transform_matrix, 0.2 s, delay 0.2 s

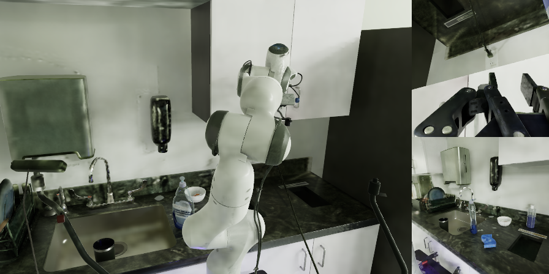R 381 -433 549, 53 -37 -76, 59 81 2, 35. Camera -717 366 818, 88 -38 -29, -39 -92 0
matrix: -0.606 0.592 0.532 0.381 0.459 0.806 -0.375 -0.433 -0.650 0.017 -0.760 0.549; gripper: 0.035

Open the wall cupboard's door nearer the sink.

matrix: -0.565 0.562 0.603 0.397 0.384 0.827 -0.411 -0.496 -0.730 0.000 -0.684 0.624
